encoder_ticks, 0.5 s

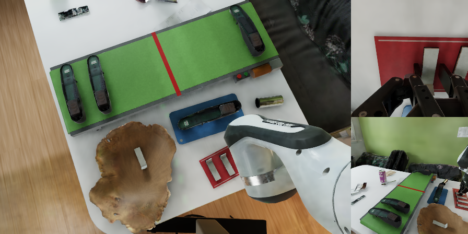R joints -33 24 29 -151 58 184 -96, 410 -71 15, 17 9 -98, -50 87 -1, 33. Camera 298 178 854, 24 0 -97, 5 -100 1
1669,2316,2383,335,2708,4145,958,33

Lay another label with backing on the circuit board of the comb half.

1655,2322,2397,335,2708,4153,952,0
